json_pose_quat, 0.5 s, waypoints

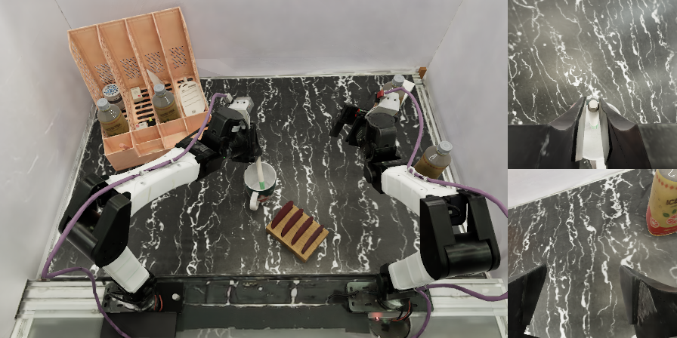R 430 -245 153, 95 3 -30, -7 -95 -30, 91. L 355 18 145, 64 -48 -60, -33 -88 35, 14. Camera -178 -3 938, 51 3 -86, 0 -100 -3
{"right": {"position": [0.430, -0.245, 0.153], "rotation": [0.105, -0.797, 0.117, -0.583], "gripper": 0.091}, "left": {"position": [0.355, 0.018, 0.145], "rotation": [0.234, 0.889, -0.086, 0.384], "gripper": 0.014}}

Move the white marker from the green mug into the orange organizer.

{"left": {"position": [0.365, 0.027, 0.244], "rotation": [0.231, 0.893, -0.083, 0.378], "gripper": 0.000}}
